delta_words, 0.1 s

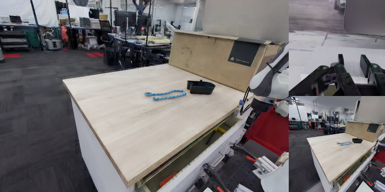R 606 458 592, -1 100 0, -77 -1 -64, 34. Camera 397, 4 48 88, 100 -9 0

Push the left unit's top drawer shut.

R left 12 up 3 away 18 tipaway 1 cw 1 tipleft 1 open 1
